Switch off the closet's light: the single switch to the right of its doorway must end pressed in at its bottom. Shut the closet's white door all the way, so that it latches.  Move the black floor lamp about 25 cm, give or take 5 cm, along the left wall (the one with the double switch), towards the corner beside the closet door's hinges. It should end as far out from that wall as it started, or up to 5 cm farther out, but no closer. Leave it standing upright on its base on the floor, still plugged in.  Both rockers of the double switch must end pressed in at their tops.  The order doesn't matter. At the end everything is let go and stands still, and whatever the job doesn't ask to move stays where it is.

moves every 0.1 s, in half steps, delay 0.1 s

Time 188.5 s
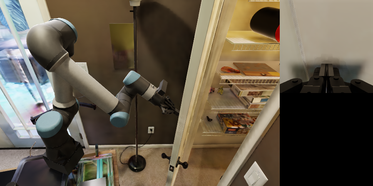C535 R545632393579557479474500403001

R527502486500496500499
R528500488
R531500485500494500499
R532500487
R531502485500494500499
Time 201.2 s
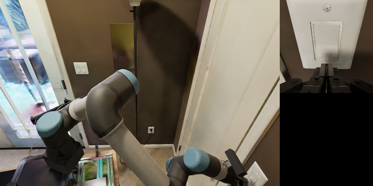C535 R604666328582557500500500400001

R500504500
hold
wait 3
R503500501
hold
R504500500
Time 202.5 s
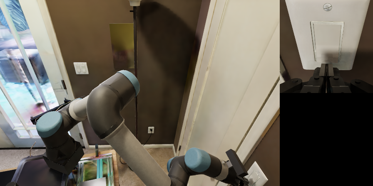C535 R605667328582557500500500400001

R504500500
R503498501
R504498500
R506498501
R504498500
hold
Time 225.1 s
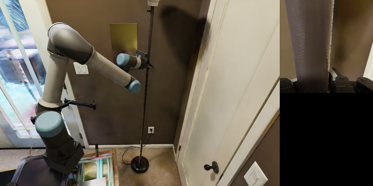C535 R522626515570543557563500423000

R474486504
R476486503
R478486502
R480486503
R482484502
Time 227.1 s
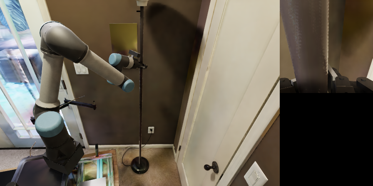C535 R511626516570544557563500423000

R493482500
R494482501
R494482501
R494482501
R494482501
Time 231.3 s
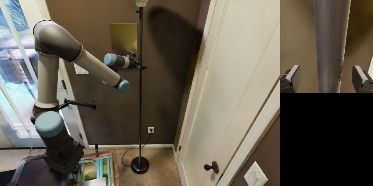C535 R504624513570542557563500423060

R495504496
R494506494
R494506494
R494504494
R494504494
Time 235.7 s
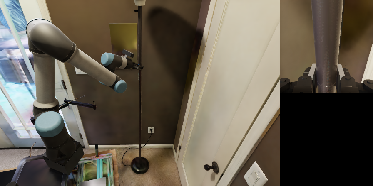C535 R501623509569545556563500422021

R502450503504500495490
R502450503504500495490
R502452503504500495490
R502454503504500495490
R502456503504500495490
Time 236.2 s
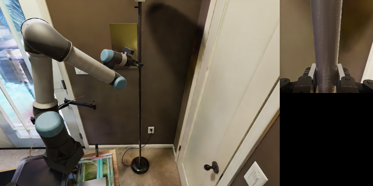C535 R501618509569545556563500422021

R502460503506500494490
R502466503506500494490
R502468503506500494490
R501472502504500495490
R501472502504500495490
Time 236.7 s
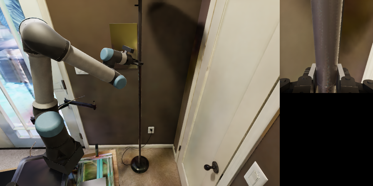C535 R501616509569545556563500422021

R502474503504500495490
R502474503504500495490
R502474503504500495490
R501474502504500495490
R501474502504500495490
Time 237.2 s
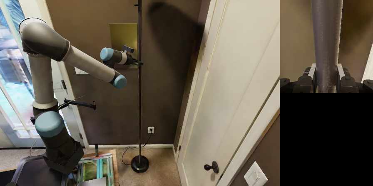C535 R501616509569545556563500422021

R502474503504500495490
R502476503504500495490
R502476503504500495490
R501476502504500495490
R501476502
R501476502
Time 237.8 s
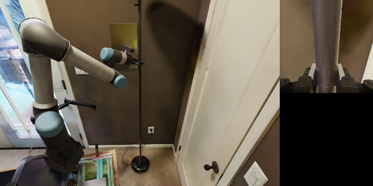C535 R501616509569545556563500422021

R501476502
R501476502
R501476502
R501476502
R501476502
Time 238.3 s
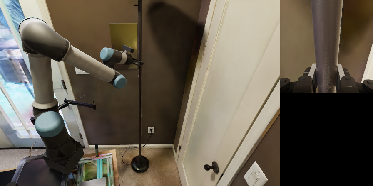C535 R501616509569545556563500422021

R501476502
R501476502
R501476502
R501476502
R501476502
R501476502
R501476502
R507476503
R511474503
R523474502
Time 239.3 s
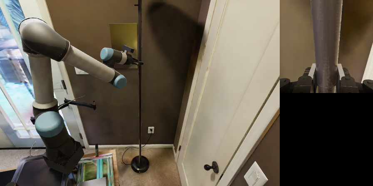C535 R501616509569545557563500422021

R532476502
R533478503
R533480503
R533480503
R537480503
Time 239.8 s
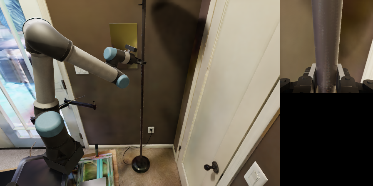C535 R506615509570544557563500422021

R537480503
R540482504
R540482504
R540480504
R533480503
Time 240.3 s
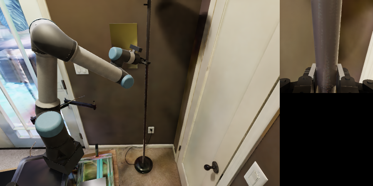C535 R514615509570544557563500422020

R533480503
R534482502
R540480504
R538480505
R538478505
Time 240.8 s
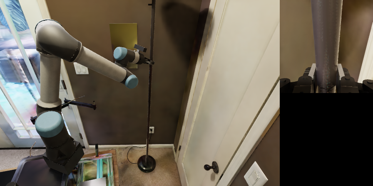C535 R521615509570544557563500422020

R537480503
R539480502
R534480502
R534480502
R534480502
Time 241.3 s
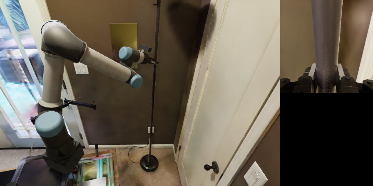C535 R528614509570544557563501422020

R537480503
R538478505
R538478505
R537478503
R537478503
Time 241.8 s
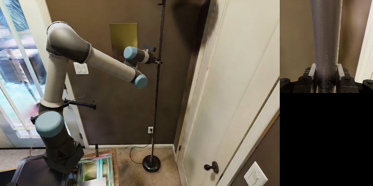C535 R536614509570544557563501422020

R534478502
R534478502
R534478502
R537478503
R538478505
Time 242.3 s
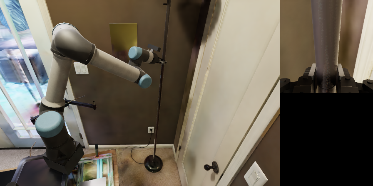C535 R543614509569544557563501422020

R537478503
R537478503
R537478503
R534478502
R533482503
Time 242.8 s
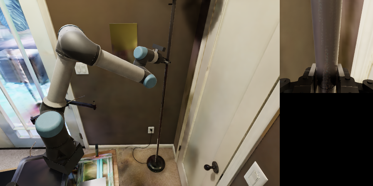C535 R550614510569544557563501422020

R530486503
R525486503
R520490502
R513494502
R508492502
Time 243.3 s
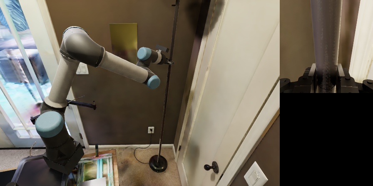C535 R555616510569544557563501422020

R506490501
R504490502
R504494502
R504490502
R501490502
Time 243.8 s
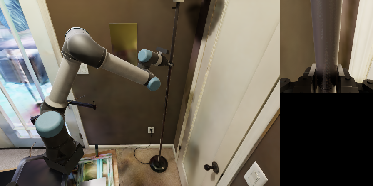C535 R556619510569544557563501422020

R501490502
R501492502
R502490503
R501490502
R501490502
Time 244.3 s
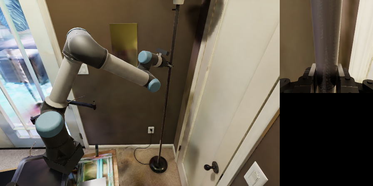C535 R556621510569544557563501422020

R501490502
R501488502
R501488502
R501486502
R501486502
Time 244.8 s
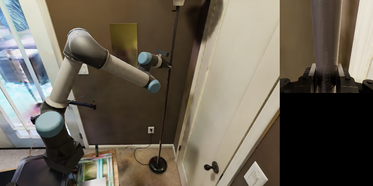C535 R556623510569544557563501422020

R501486502
R501488502
R502488503
R501488502
R501486502
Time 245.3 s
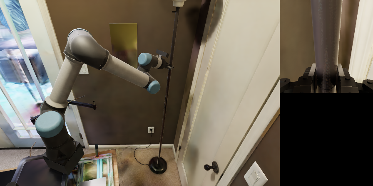C535 R556624510570544557563501422020

R501488502
R502490503
R502492503
R501492502
R501492502
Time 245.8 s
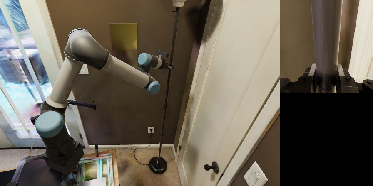C535 R556624510570543557563500422020

R501492502
R501492502
R501492502
R501494502
R501494502
R501492502
R501492502
R501494502
R501492502501500497540
R501490502501500497540
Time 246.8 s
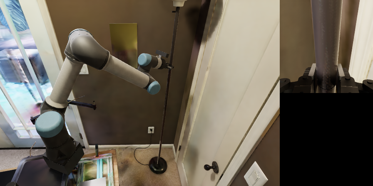C535 R556624510570543557563500422020

R501490502501500497540
R498496501500500500540
R474468481499500503540
R451436462499500503527
R431410446499500503514
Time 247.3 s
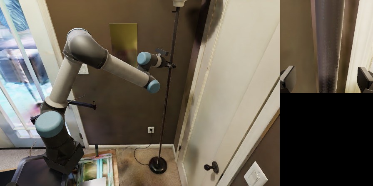C535 R554618508571541557563500422078

R433410445
R456448464
R481488484
R499520498
R499522498
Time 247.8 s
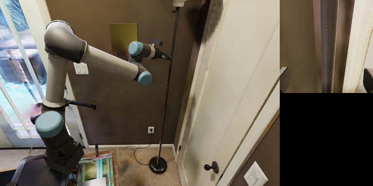C535 R544601500571540558563500422085

R499522498
R499522498
R500516500
R500512500
R500508500
R500506500
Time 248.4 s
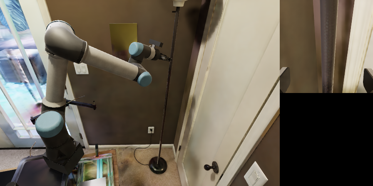C535 R544603500571542557563500422085

hold
hold
hold
hold
hold
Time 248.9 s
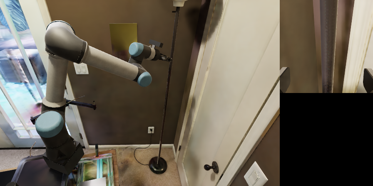C535 R544604500570542557563500422085

hold
hold
hold
hold
hold
